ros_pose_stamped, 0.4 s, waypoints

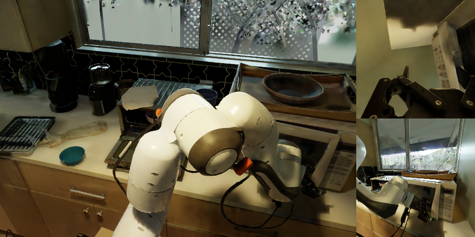R 454 -497 127, 38 -79 -47, 92 32 22, 88. Camera -362 -245 862, 77 30 -56, 36 -93 0
pose: {position: {x: 0.4538, y: -0.4975, z: 0.1265}, orientation: {x: 0.543, y: 0.664, z: -0.217, w: 0.466}}
gripper: {position: 0.0882}

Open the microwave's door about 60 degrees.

pose: {position: {x: 0.3498, y: -0.4752, z: 0.1269}, orientation: {x: 0.598, y: 0.585, z: -0.309, w: 0.453}}
